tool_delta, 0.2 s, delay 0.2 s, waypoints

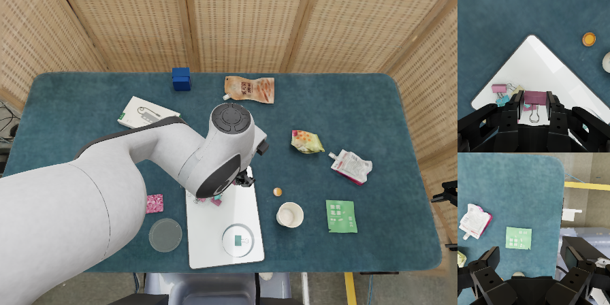R 463 567 66, 0 100 0, 5 0 -100, 85. L 32 741 212, 5 100 -4, 74 -6 -67, 29. Camera 869, 2 93 36, 100 -2 0

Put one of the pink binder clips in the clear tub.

R501500500500501500500 L393614505500499500471
